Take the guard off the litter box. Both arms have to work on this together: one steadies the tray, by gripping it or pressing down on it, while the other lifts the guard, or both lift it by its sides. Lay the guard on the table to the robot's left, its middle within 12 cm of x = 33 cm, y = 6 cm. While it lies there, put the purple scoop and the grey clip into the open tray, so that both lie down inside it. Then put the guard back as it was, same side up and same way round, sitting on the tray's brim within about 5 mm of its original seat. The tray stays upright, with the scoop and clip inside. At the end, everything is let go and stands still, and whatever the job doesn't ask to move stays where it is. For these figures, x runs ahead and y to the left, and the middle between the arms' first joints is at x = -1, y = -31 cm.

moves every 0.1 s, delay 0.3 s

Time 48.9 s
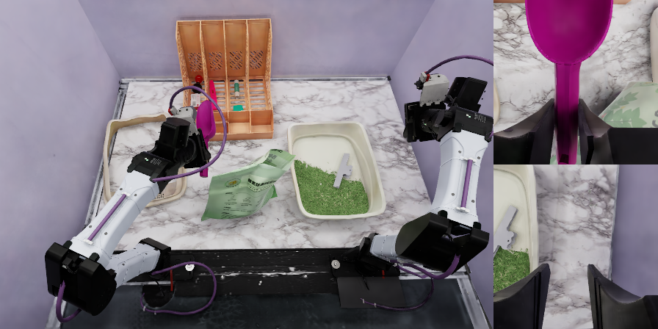C561 R623675376509575565599485503041 L479683368534559573591461489021

L512421500519495487490
L517421497517496486490
L520422495516496485490
L529430492512497486490
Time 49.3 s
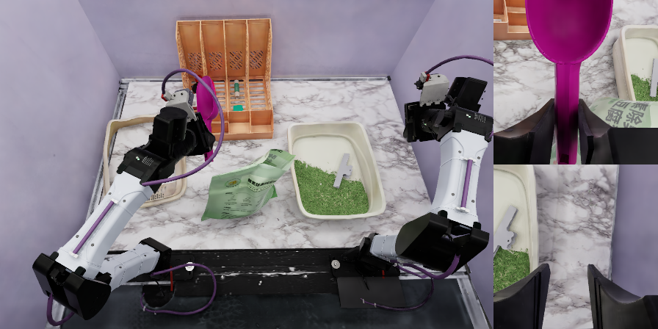C561 R623675376509575565599485503041 L483666368537545581588455485021

L536440491509498487490
L540461492504499491490
L539476493501498494490
L531486495499497496490
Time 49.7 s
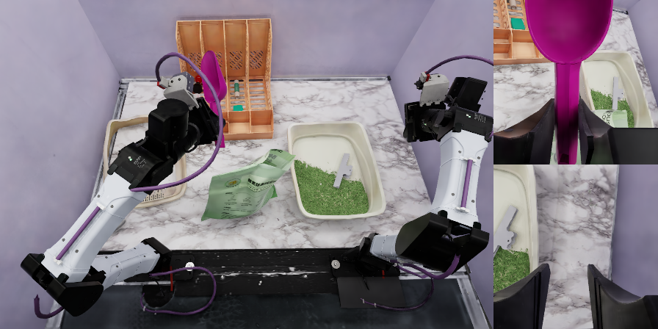C561 R623675376509575565599485503041 L494645365544529585581446477021

L529490493499497497490
L530491492500498498490
L530493491500498499490
L533497489500499500490
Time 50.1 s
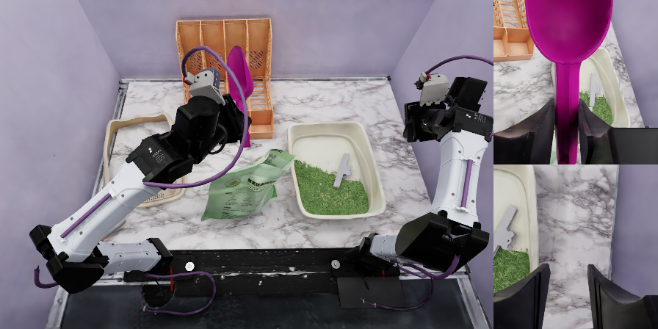C561 R623675376509575565599485503041 L508644362547531582579444475021

L532500489500499501490
L531501488500499501490
L531501488500499501490
L532502487500498501490
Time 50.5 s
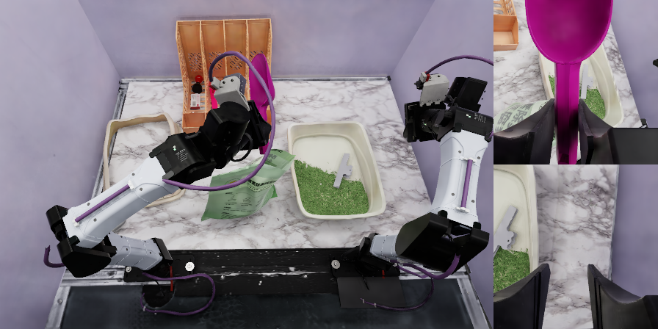C561 R623675376509575565599485503041 L520646357549535579580446474021

L531502487500498501490
L531504488500498502490
L531506489500498502490
L530506490500498503490
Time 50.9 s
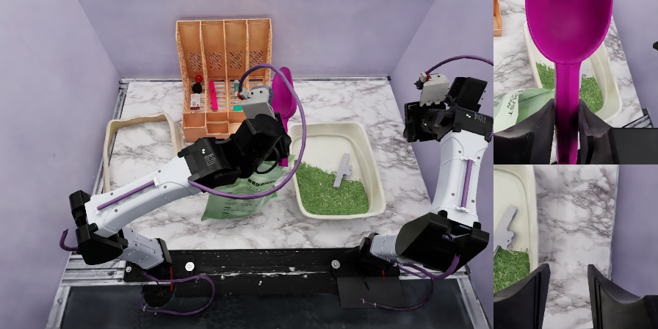C561 R623675376509575565599485503041 L534652351551541576582450472021

L530509491499498503490
L531512493499498504490
L528512495499497503490
L527516499498497504490
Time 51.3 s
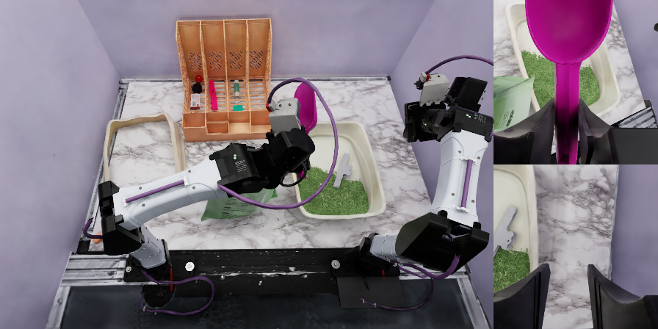C561 R623675376509575565599485503041 L544657347550545574584453472021

L526518502497497504490
L523516504497496504490
L522520508496496504490
L520524511495496505490
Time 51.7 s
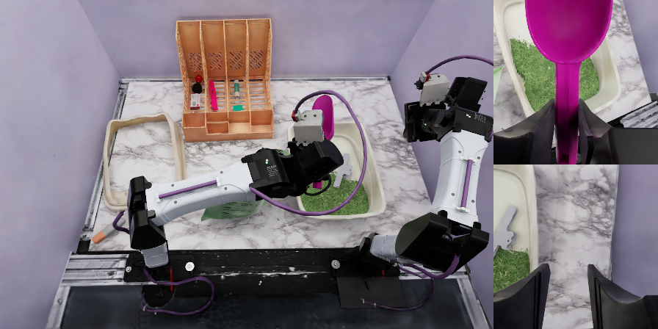C561 R623675376509575565599485503041 L555665345547551572586457473021

L517522512495496504490
L515526515494496504490
L512528519492496504490
L509525521493496504490
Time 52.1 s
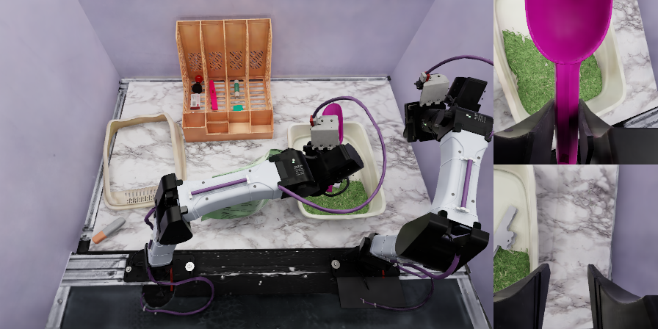C561 R623675376509575565599485503041 L563674347542558570590462477021

L508528522492495504490
L507531520492496504490
L507531517492496503490
L505534518492496503490
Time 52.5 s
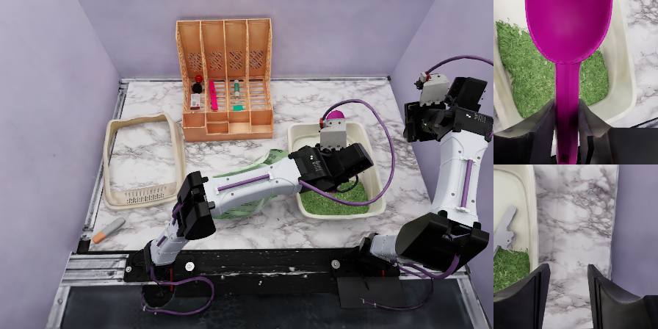C561 R623675376509575565599485503041 L568686353536566566593466484021

L504535518492496503490
L504534518493496502490
L504535516494496502490
L504537513495496501490
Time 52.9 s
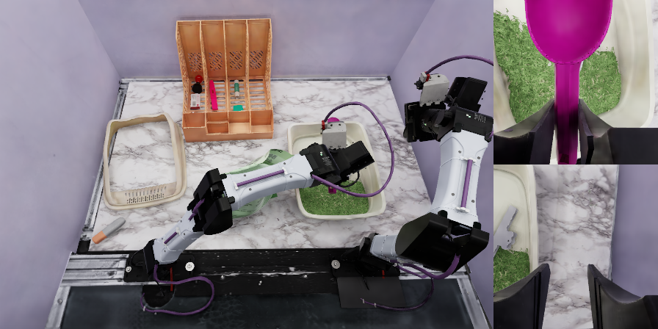C561 R623675376509575565599485503041 L570698357531572562595469489021

L505535512497497500490
L505535510499498498490
L505538509500498497490
L504533509501498497490
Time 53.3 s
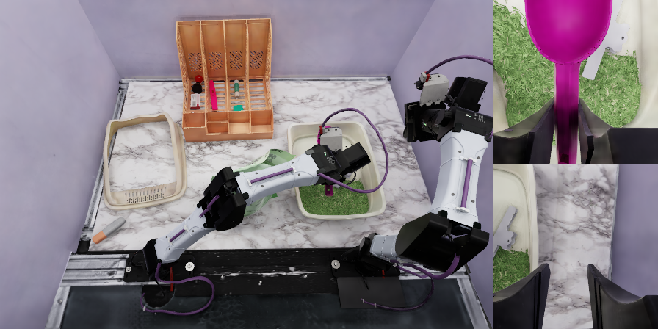C561 R623675376509575565599485503041 L571711360525578558596473494021

L506525509502498496490
L507520510502499495490
L505518509502499495490
L502518508502499496490
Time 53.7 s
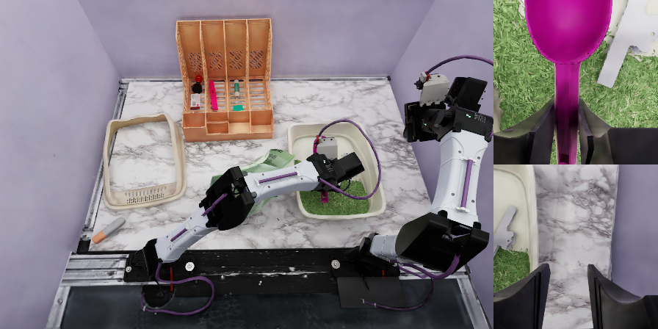C561 R623675376509575565599485503041 L571723360524579556597475495021

L502510508502499497490
L501505507502499498490
L498503506
L497503505
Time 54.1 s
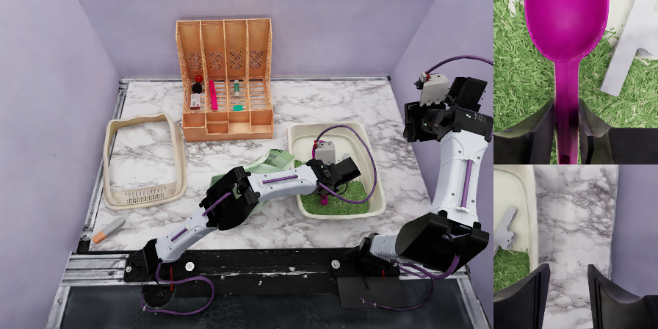C561 R623675376509575565599485503041 L572728360526578557596471495021

L497504505501499500521
L497503505501499500521
L496503505500499500520
L492505503500499503500
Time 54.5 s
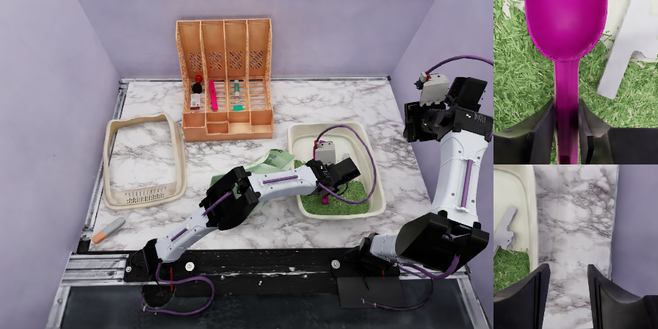C561 R623675376509575565599485503041 L573728361527577558595470495021

L491506502499499504500
L491506501499499504500
L491505501499499504500
L491505501499499504500
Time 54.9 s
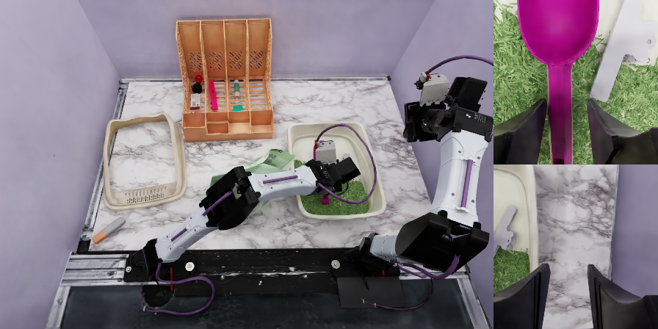C561 R623675376509575565599485503041 L574728361529576558594467495041

L491505501499499504500
L492492501499499504500
L492479501499499504500
L490458501500499503500
L495437502502500501500
L497421503506501498500
L494411504508501497500
L485411508511501499500
L485427507510501499500
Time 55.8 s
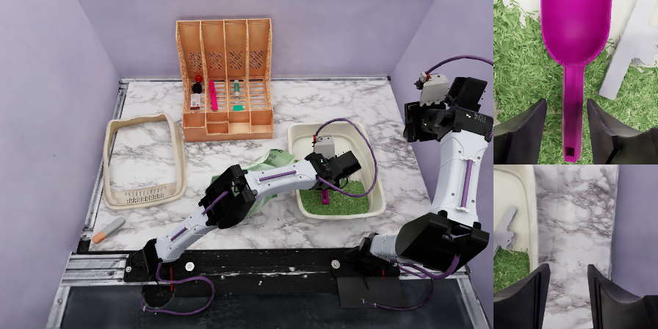C561 R623675376509575565599485503041 L571717363525578558596472497041

L481420511513501498500
L475419519514501498500
L480429516513501497500
L476424523514501496500
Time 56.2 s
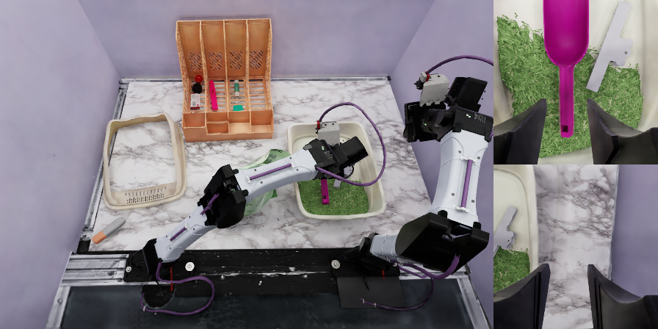C561 R623675376509575565599485503041 L568705365523576561596474495041

L473434526513501496500
L469442529512501497500
L469450530511501498500
L471457532511501497500
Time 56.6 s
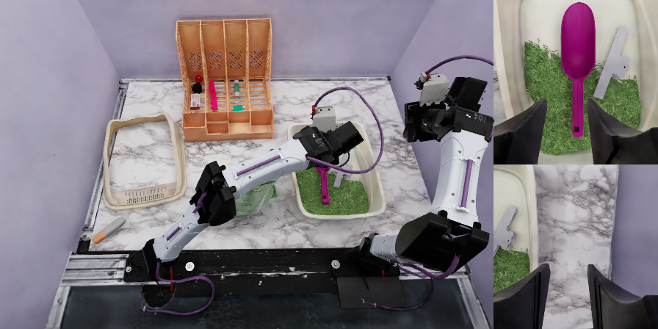C561 R623675376509575565599485503041 L559692372522571567597476493041

L474462531511502497500
L477466527510503496500
L477464527510504495500
L477463527510504494500
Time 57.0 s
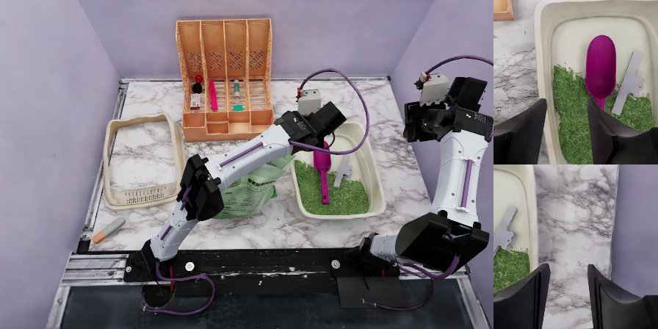C561 R623675376509575565599485503041 L547689382517570570598481495041

L480464524510505493500
L479466523510505493500
L478468521510505494500
L480468519510506494500
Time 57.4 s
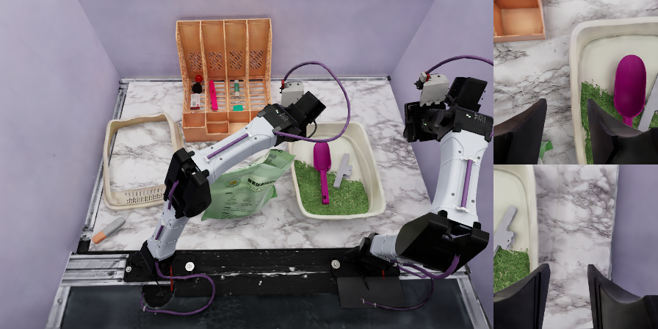C561 R623675376509575565599485503041 L536688389514568571599484496041

L478467519510505494500
L478467517510506494500
L479468515510505494500
L490468511510506494500
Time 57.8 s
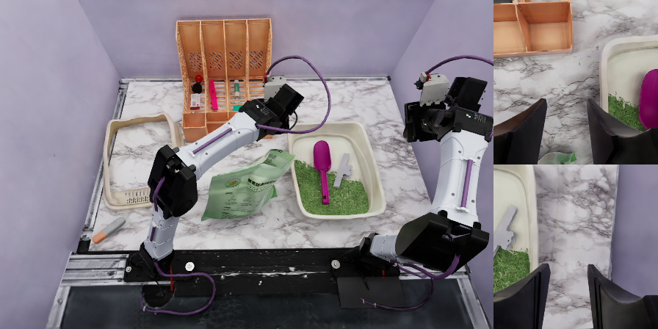C561 R623675376509575565599485503041 L525689395513568572599486496041

L495468509510506494500
L498469507510506494500
L497471506509505494500
L496470506509504494500
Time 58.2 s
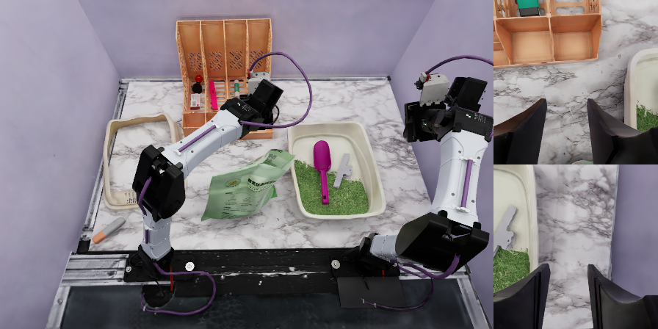C561 R623675376509575565599485503041 L515689398512567574599487495041

L498468507509504494500
L501468506509505494500
L502469505509505494500
L502470505509504494500
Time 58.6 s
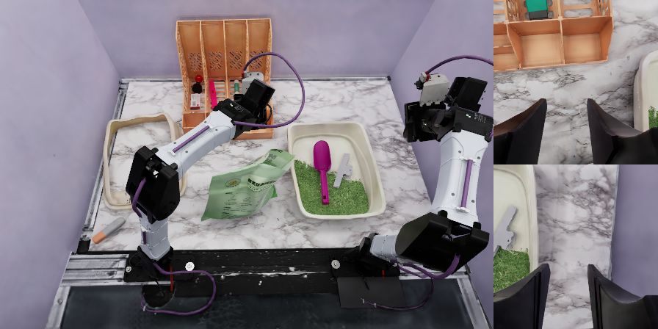C561 R623675376509575565599485503041 L511690399512567574599488495041

L502470505509504494500
L505469505509504494500
L507469505509504494500
L509469504509504494500
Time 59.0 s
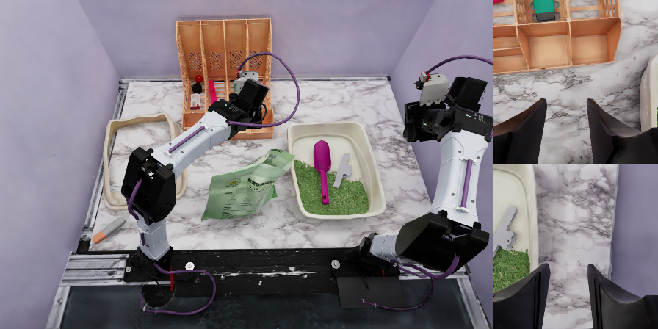C561 R623675376509575565599485503041 L508690399512566574599489494041

L510469503509504494500
L510469503508504494500
L511469503508504493500
L510471503508503494500
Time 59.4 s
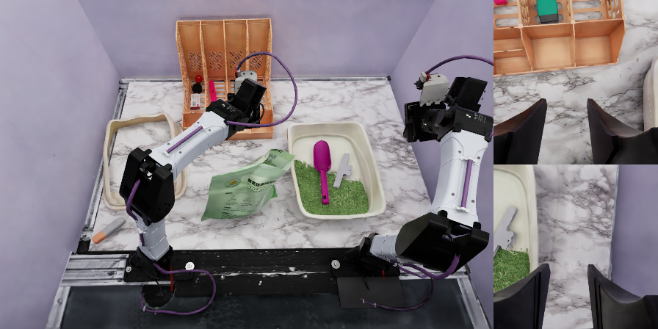C561 R623675376509575565599485503041 L507690400512566574599489494041

L509477503506503495500
L507486503504502497500
L505495502
L504499501
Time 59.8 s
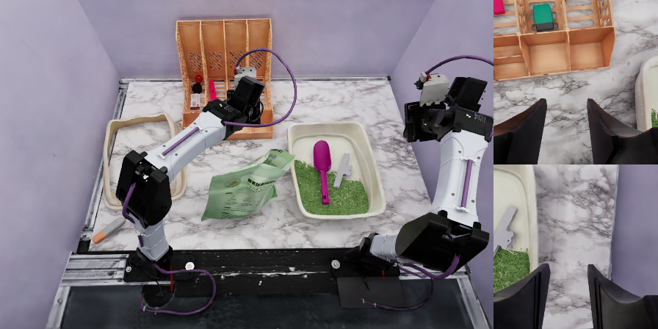C561 R623675376509575565599485503041 L508684400516561578598485491041

L502501500
hold
L500503501
L500504500
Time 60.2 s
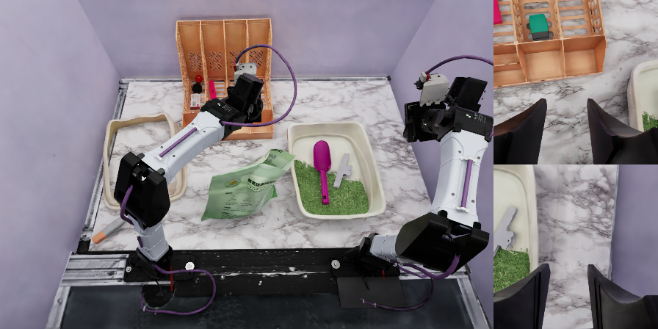C561 R623675376509575565599485503041 L509682401518559579598484489041

L500504500
L500504500
L499504500
L499504500
L500504500
L500504500
L500504500
L499504500
L499503500
L499502500
L500502499
L485504500500499502500
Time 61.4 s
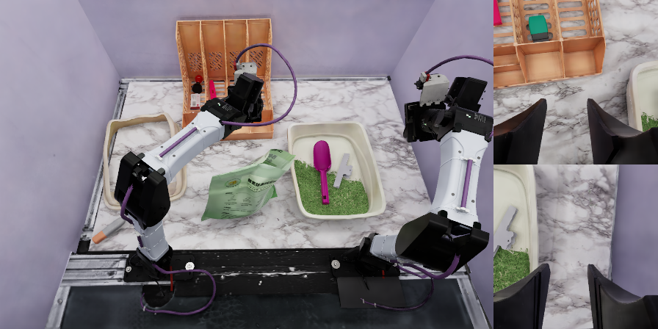C561 R623675376509575565599485503041 L509682401518559579598484489041

L470506500
L461508500500499503500
L452505498501499503500
L452495498504500502500
L458492496506502501500
L458494496506502501500
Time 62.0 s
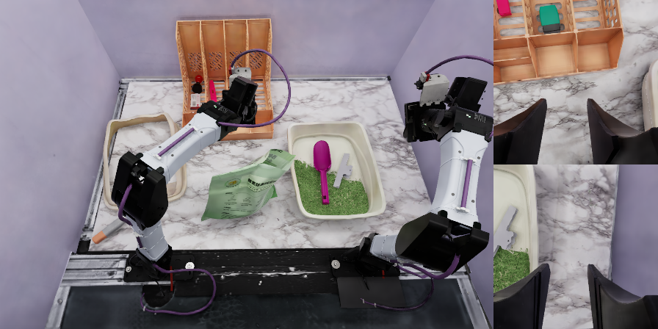C561 R623675376509575565599485503041 L500688401514563576599488492041

L457498497506502501500
L460501497505501501500
L459501496506501502500
L459501496506501502500
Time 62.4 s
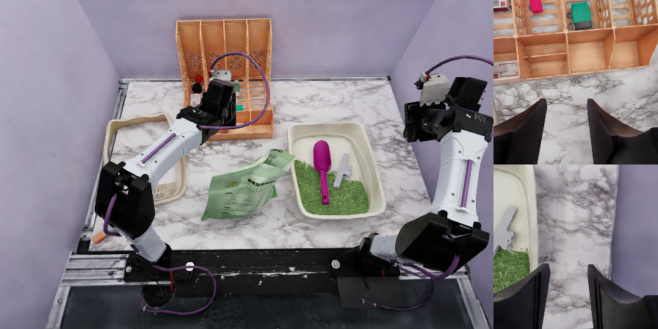C561 R623675376509575565599485503041 L484689400511562578599490493041

L461500496507502502500
L459500496507501501500
L459500496508501502500
L462500496508501502500
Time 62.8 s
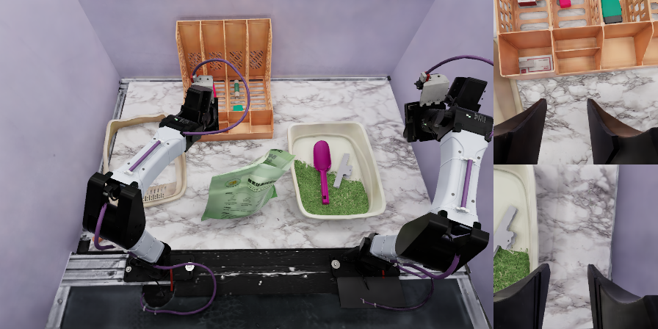C561 R623675376509575565599485503041 L471693398508561579600493495041

L461501496508501502500
L461501495508501502500
L463501495508501502500
L462501494509500503500
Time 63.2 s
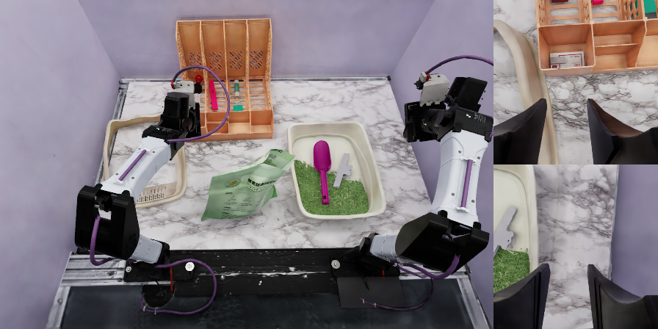C561 R623675376509575565599485503041 L458695396504559581600496498041

L462500494509500503500
L464500494509500504500
L462500493509500504500
L462500493509500504500
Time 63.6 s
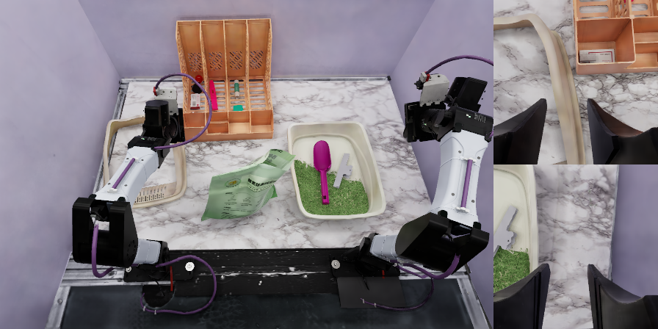C561 R623675376509575565599485503041 L446698394501556583600498501041

L463500492509500504500
L462500491509499505500
L462499490509500505500
L464498490509500506500
